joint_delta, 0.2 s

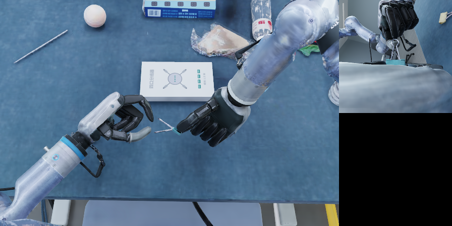R joints 48 -107 83 -90 69 96 -73, 263 -5 148, -28 96 -8, 30 1 -95, 29, tips -14 102 103, -34 128 127, -33 76 79, -49 76 68, -62 75 55. L joints -25 -103 4 -77 101 77 -40, 272 53 152, -18 -98 -7, 94 -19 29, 12, tips 3 100 105, 23 115 136, 30 74 94, 41 75 75, 56 74 64. Camera -4 2 715, 47 2 -88, 5 -100 0

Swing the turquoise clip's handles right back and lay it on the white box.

R500500500500500500500486t500500500i500500500 L501499499500498500501497t500500500i500500500
